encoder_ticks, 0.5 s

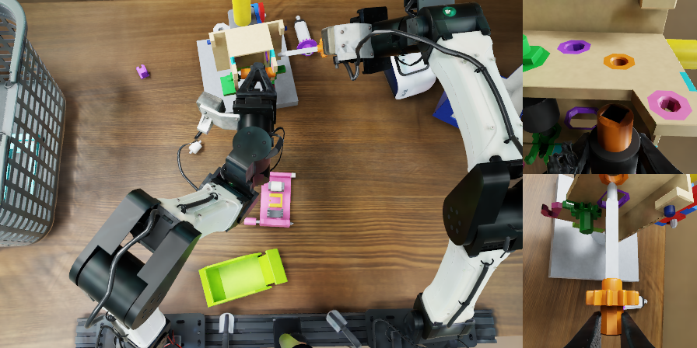R joints 6 118 109 -52 -38 -94, 487 -100 216, 33 65 -69, 84 13 52, 13. L joints -37 105 43 60 -33 -93, 438 41 206, 100 -6 -2, 2 2 100, 28. Camera 44 41 903, 29 0 -96, -2 -100 0
2114,3386,3288,1455,1619,983,13,1627,3248,2543,2734,1671,993,28

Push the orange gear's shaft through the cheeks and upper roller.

2114,3386,3288,1455,1620,983,0,1629,3247,2533,2735,1658,995,18
